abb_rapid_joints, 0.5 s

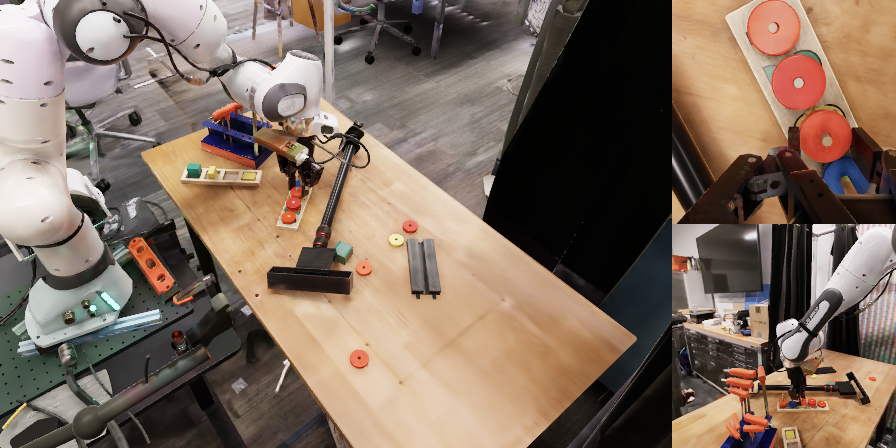R joints -11 20 10 -125 -12 134 -9, 517 -21 37, -18 -10 -98, -30 95 -4, 35. Camera 82 -814 862, 39 56 -73, 82 -57 0
MoveAbsJ [-10.8,19.7,10.3,-124.6,-11.8,133.8,-8.9], vmax, fine, tool0;
g_MoveTo 35.5;

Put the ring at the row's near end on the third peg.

MoveAbsJ [-11.0,19.8,10.8,-124.2,-9.2,132.6,-11.5], vmax, fine, tool0;
g_MoveTo 0.0;
